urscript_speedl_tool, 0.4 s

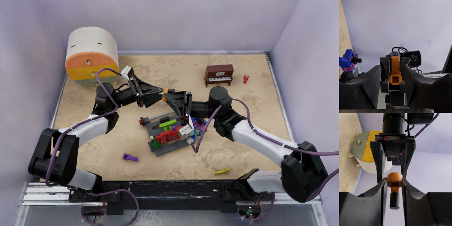R -6 678 433, -99 8 10, -9 -100 -4, 22. L -35 685 468, 91 -7 40, -8 -100 1, 36. Camera 966, 0 87 49, 100 0 0

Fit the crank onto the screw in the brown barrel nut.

speedl(in_tool([0.000, 0.000, 0.000, 0.00, 0.00, 0.00]), a=5) # right
rq_move(255) # right
speedl(in_tool([0.001, 0.001, 0.018, 0.01, 0.00, -0.01]), a=5) # left
rq_move(153) # left
